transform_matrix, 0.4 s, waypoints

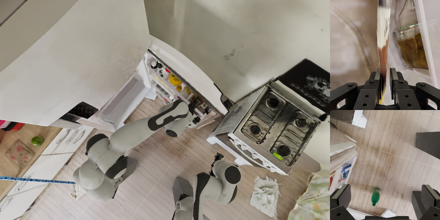R 337 -293 315, 3 1 -100, -100 0 -3, 85. L 683 -79 267, 83 -23 -50, -36 46 -81, 10. Camera 339 8 1475, 17 7 -98, 36 -93 0
right matrix: 0.002 -1.000 0.029 0.337 -1.000 -0.002 0.012 -0.293 -0.012 -0.029 -1.000 0.315; gripper: 0.085
left matrix: -0.419 -0.359 0.834 0.683 -0.858 0.456 -0.235 -0.079 -0.296 -0.814 -0.499 0.267; gripper: 0.010

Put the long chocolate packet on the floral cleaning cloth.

left matrix: -0.331 -0.410 0.850 0.677 -0.931 0.286 -0.225 -0.063 -0.151 -0.866 -0.477 0.283
